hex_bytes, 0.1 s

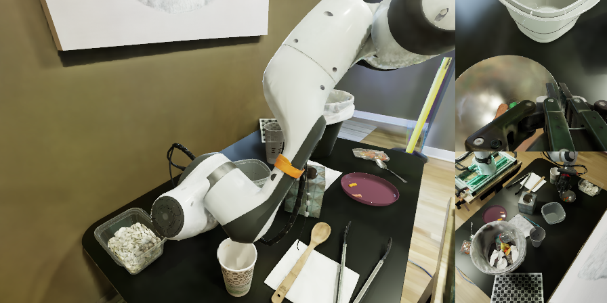R -19 482 547, 26 62 74, 91 10 -40, 5. Camera 545, -2 46 89, 100 3 0

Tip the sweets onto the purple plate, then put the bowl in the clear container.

87E7F27A0800800800FFF
